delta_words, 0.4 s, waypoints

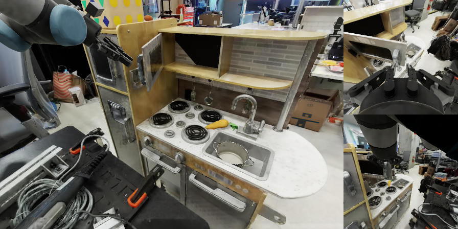R -156 149 570, 72 68 11, 15 0 -99, 33. Camera 581, -2 55 84, 100 3 0

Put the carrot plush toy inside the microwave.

R right 14 up 2 near 53 tipnear 1 ccw 14 tipleft 5 open 12
